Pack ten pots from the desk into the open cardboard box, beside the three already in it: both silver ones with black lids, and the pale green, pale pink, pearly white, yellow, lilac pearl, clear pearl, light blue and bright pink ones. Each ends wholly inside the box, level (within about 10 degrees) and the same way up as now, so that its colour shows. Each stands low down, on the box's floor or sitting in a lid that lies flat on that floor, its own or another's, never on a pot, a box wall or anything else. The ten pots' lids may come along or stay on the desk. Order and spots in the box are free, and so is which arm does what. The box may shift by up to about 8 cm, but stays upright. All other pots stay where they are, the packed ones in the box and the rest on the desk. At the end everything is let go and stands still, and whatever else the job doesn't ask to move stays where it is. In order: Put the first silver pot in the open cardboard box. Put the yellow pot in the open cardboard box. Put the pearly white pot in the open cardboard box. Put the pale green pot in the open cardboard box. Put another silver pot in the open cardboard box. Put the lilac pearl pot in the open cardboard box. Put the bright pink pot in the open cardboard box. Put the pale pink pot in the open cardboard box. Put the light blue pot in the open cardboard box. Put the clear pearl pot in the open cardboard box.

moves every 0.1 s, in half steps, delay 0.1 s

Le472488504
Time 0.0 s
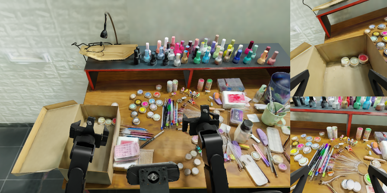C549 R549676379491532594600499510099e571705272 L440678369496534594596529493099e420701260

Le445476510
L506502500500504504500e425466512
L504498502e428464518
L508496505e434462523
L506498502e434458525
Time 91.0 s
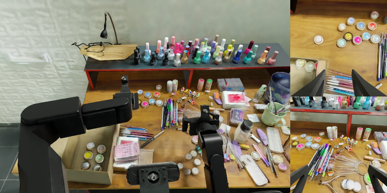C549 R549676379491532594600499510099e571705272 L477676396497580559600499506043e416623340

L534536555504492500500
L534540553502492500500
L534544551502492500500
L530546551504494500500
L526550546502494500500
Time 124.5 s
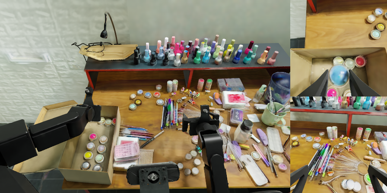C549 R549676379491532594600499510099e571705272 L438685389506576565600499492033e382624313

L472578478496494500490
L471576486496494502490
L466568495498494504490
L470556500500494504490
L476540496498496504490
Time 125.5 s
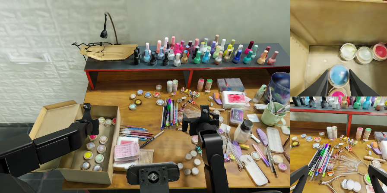C549 R549676379491532594600499510099e571705272 L433704385505576564600498495033e381634310

L496530502
L496532500
L494530500
L494524500
L494520502
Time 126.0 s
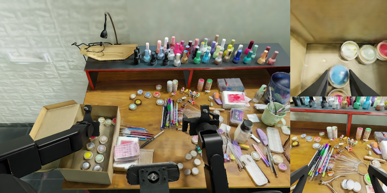C549 R549676379491532594600499510099e571705272 L433708385505576564600498495033e382636310

L496516502
L496516500
L496516500
L496516500
L496514498
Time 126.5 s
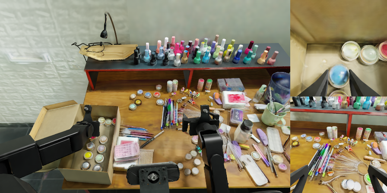C549 R549676379491532594600499510099e571705272 L433708386504576564600499495033e382636311

L498508498
L498504500
hold
hold
hold
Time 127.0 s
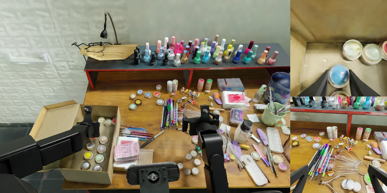C549 R549676379491532594600499510099e571705272 L432710386503577564600499496033e383637311

hold
L500500500500500500519
L500500498500500500519
L500500500500500500518
hold
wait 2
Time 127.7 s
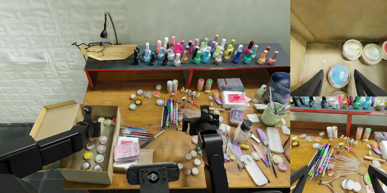C549 R549676379491532594600499510099e571705272 L432710386503577564600499496051e383636311

hold
L500478500
L500458500
L514424505
L527392514
L548382526506506497500
L568390532504510496500
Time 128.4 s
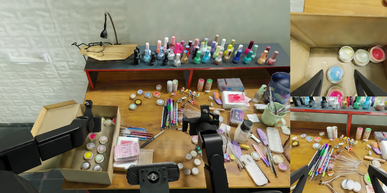C549 R549676379491532594600499510099e571705272 L435698387502578563600500496051e383631313

L577414534502512496500
L586432533504514496500
L572452526502510498500
L560458529502506498500
L559462535502506498500
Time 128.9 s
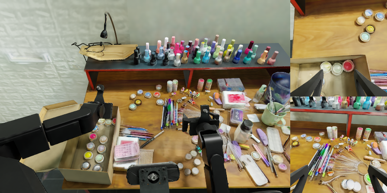C549 R549676379491532594600499510099e571705272 L451683394508577563599500487051e390624322

L557468537500506498500
L559474539500506498500
L559478539502506500500
L561486539502506500500
L561492539500508500500
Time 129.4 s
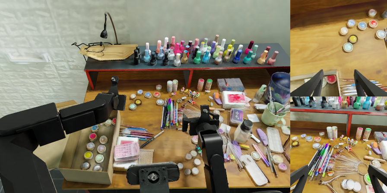C549 R549676379491532594600499510099e571705272 L466679401513577563598499481051e401623331

L557502539500506500500
L551506540502504500500
L553514536500506500500
L551522534500506500500
L549524536500504500500
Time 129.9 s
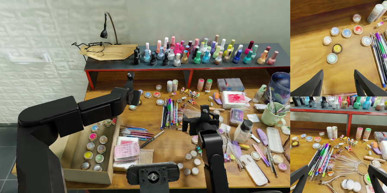C549 R549676379491532594600499510099e571705272 L482681409518577562596499473051e414624339

L548534532498504500500
L550538532500504502500
L548536532500504502500
L549534534500504500500
L547532534500502500500
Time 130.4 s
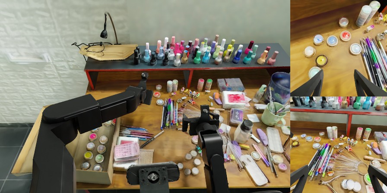C549 R549676379491532594600499510099e571705272 L497688416523577560594499466051e429628344

L545534536500502502500
L545534534
L522522524
L514524519500498502500
L516526521500502500500
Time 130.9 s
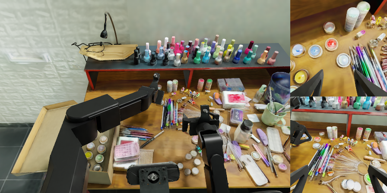C549 R549676379491532594600499510099e571705272 L509695422525577559593499463051e444632346

L514530523
L513520511
L505518506
L497518510
L497522508
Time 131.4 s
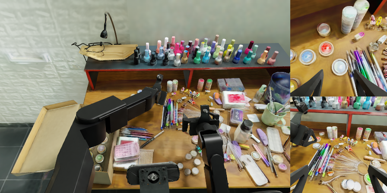C549 R549676379491532594600499510099e571705272 L513700425526576559593498462051e451634346

L502520504
L504516502500502500500
L502514504
L500516504
L500514504
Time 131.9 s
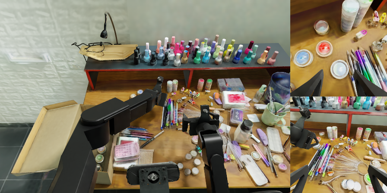C549 R549676379491532594600499510099e571705272 L514704426526577559592498462051e454636346

L502508502
hold
hold
hold
hold
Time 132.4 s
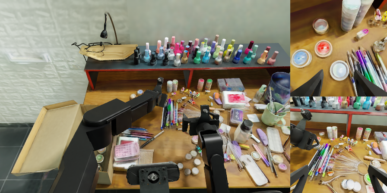C549 R549676379491532594600499510099e571705272 L514706426526577559592498462051e456637345

L502502506
L505506510
L503510508
L500516502
L496520500
L494520502
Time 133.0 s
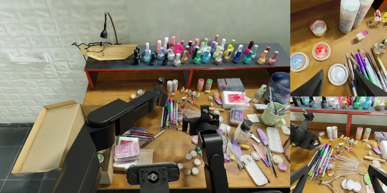C549 R549676379491532594600499510099e571705272 L515707427526576559592498462051e459638345

L498518500
L500514500
L500510498500500502475
L500506500500500502475
L500502500500500500485
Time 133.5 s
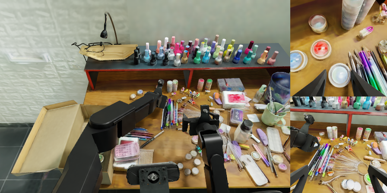C549 R549676379491532594600499510099e571705272 L515711427525577559592499462037e460639344

L498500500500498500493
L498502500500500500493
L500502498498500500493
L500486498500500500468
L500468500
